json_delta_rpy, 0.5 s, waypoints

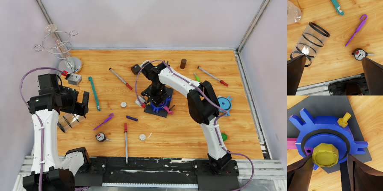R 352 -44 54, -8 10 -99, 69 72 2, 56. L 218 325 204, 55 -15 -82, -26 -97 1, 93. Camera -163 7 962, 50 3 -86, 2 -100 -2

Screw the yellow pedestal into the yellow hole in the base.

{"right": {"position": {"x": -10.8, "y": -0.4, "z": 2.0}, "rotation": {"roll": -0.6, "pitch": 1.1, "yaw": 1.6}}, "left": {"position": {"x": -0.1, "y": -0.1, "z": -0.1}, "rotation": {"roll": 0.1, "pitch": 0.1, "yaw": 0.1}}}
